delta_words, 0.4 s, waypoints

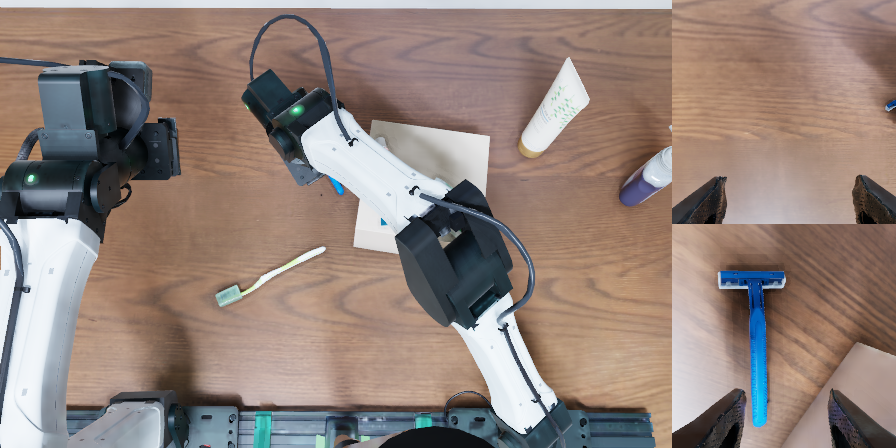R -11 825 404, 17 92 35, 83 -33 45, 41. L -236 642 340, 2 77 64, 100 -1 -1, 61. Camera 895, 0 94 33, 100 0 0

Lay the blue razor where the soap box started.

R left 11 up 1 away 4 tipaway 1 ccw 2 close 1 L right 0 close 1
